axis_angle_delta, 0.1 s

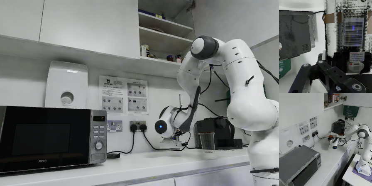R 637 -95 126, 69 -72 -12, 72 69 1, 73. Camera -349 605 119, 88 -40 26, -40 -91 -4

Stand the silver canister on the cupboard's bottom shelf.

position: -1.0 0.7 1.9; rotation: -0.16 0.79 -0.60 1.1; gripper: 3.2
